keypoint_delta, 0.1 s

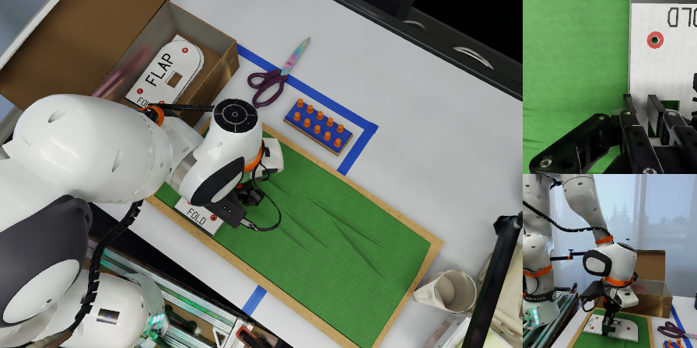R -110 1011 239, -11 98 -15, -81 0 59, 19. Camera 1051, -5 96 28, 100 5 0

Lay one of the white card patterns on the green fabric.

R500504499487499509513499490
